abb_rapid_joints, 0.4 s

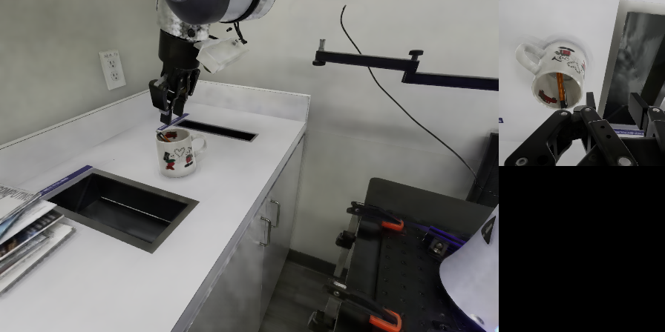R joints -14 11 9 -131 1 160 -13, 607 -40 198, 30 1 -95, -11 99 -2, 41. Camera 229 361 410, 37 -76 -54, -90 -44 1
MoveAbsJ [-13.7,10.9,9.5,-130.8,0.6,159.7,-13.2], vmax, fine, tool0;
g_MoveTo 41.3;

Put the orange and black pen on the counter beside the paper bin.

MoveAbsJ [-20.3,21.7,12.2,-121.7,6.0,162.3,-26.4], vmax, fine, tool0;
g_MoveTo 35.5;
